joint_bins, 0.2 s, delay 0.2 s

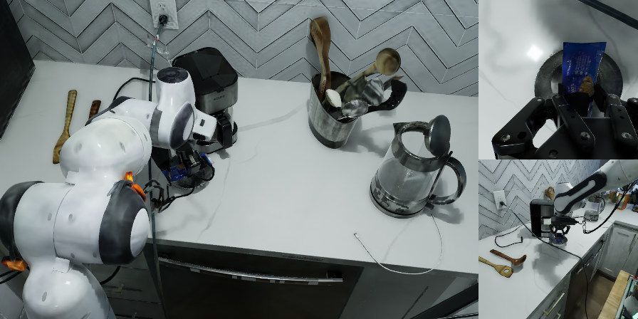R joints 25 6 -27 -121 3 128 46, 562 -12 49, 1 1 -100, 76 64 1, 45. Camera -186 -279 1090, 61 10 -79, 16 -99 0

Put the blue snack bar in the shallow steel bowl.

128 128 128 128 128 128 128 130
